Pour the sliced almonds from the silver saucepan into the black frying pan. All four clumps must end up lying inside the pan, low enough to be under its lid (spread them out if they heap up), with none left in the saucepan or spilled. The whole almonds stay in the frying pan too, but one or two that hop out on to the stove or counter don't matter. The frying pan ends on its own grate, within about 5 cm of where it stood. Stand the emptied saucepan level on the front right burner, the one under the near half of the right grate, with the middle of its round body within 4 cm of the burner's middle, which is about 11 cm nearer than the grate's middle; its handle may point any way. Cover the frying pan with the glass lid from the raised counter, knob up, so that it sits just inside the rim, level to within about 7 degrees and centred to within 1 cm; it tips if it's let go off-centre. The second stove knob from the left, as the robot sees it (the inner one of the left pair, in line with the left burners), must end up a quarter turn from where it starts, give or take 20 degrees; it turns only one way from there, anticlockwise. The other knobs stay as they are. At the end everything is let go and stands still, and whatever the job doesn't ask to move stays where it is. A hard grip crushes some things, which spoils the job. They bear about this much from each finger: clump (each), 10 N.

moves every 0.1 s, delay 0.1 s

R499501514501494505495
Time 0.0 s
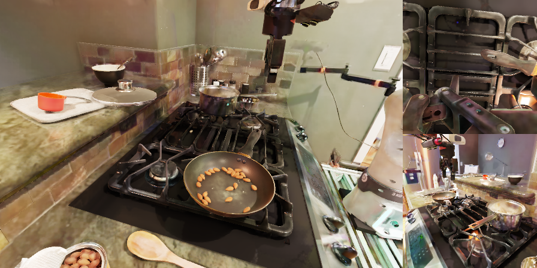C529 R551530392504600496480497402087e662457355

R498501528502488510495
R497503542503483515491
R500504548503481517495
R502505549504479518490
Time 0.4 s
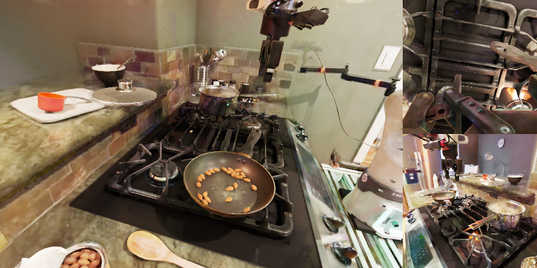C529 R549531402494600497493496400077e664457356

R502506547505479519495
R501508545505478519491
R500510543505478519500
R498512541504478519491
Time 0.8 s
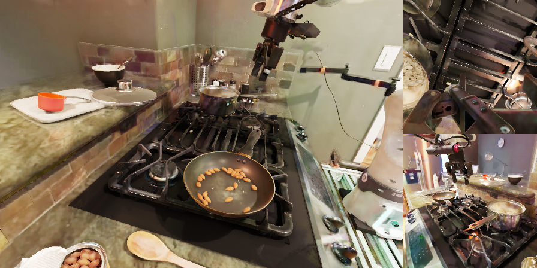C529 R549533418477597498514501401068e668458358

R496513540504478519495
R495508524502484514500
R494509524502484514495
R491510527502483516495
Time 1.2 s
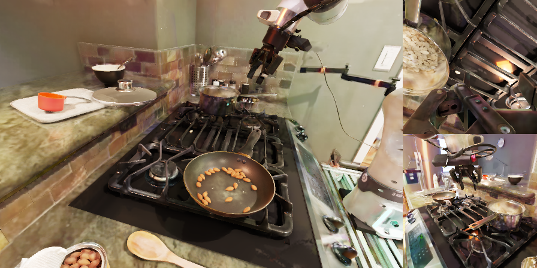C529 R550537429464593496531507405062e670459364

R492508522501486513500
R493511525501487513495
R492511525502487513495
R490512526502487513500
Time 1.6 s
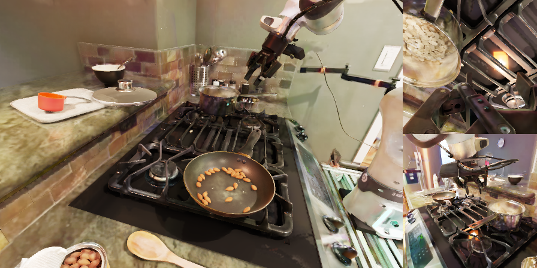C529 R549541437454588491542513410052e671460369

R492508520502491509500
R492506518502492508500
R491503517502493507500
R491503517502493507500
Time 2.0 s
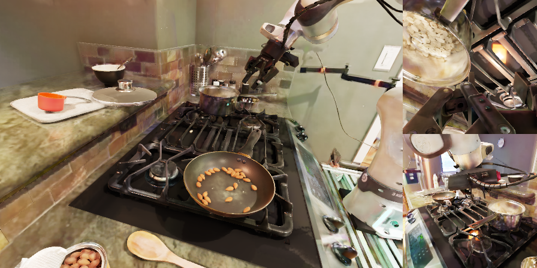C529 R549545442448585488549518415052e671461374

R492503517501494507500
R492502516501495506500
R492501515502495506500
R492501515502495505500
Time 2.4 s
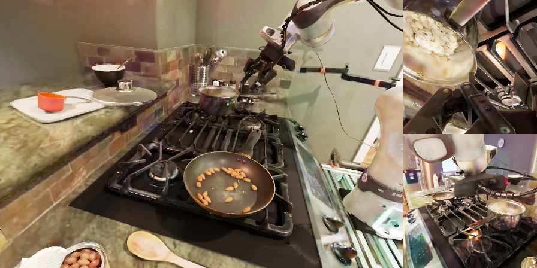C529 R549546445445582485553520418052e670461378

R493501514502496505500
R493500513501497505500
R494499510501498504500
R494498508501499503500
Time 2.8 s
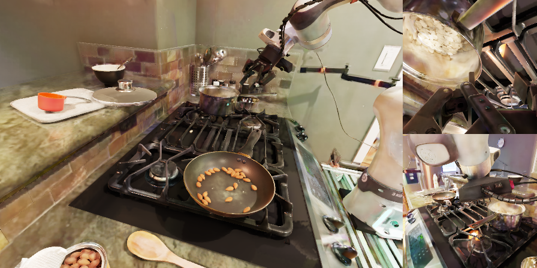C529 R548548447443580483555522419052e670462380

R494497507
R494496506
R494496506
R495498505
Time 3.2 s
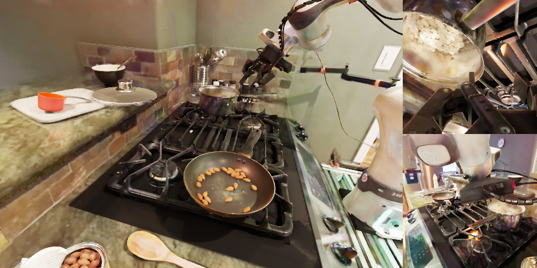C529 R548547448442580483555523420052e669462381

R497499504
R499500502
hold
hold
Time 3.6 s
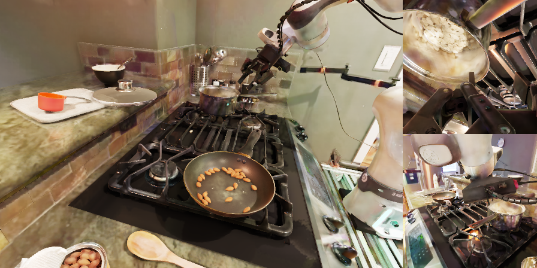C529 R547547449442580484555524420052e668462381

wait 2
R491512497
R483524494
R482527494
R479534492
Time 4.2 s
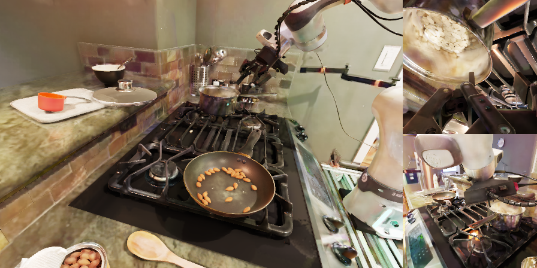C529 R543550448441579483555524420052e665461383

R477536491
R481531493
R485527494
R489522495
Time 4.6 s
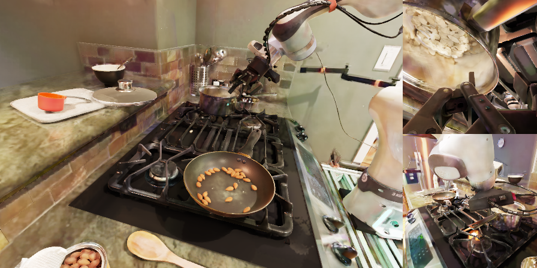C529 R537559446441579484555524420052e658461387

R494514497
R497508497
R500504498
R501502498
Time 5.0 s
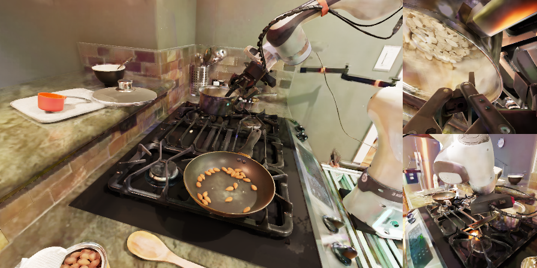C529 R535562446442580484555524420052e655460388

R501502498500499500460
R500502498500499500460
R500502498500500500460
R500501498500500500460
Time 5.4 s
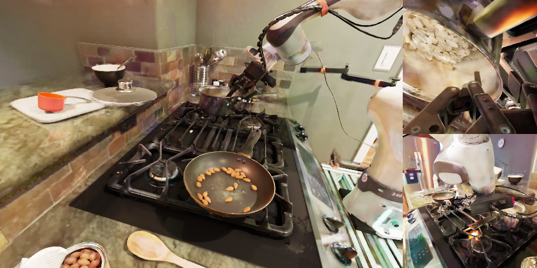C529 R535562446442580484555524420029e655460388

R500501498500500500470
R500501498500500500480
R500501498500500500490
R500501499500500500492
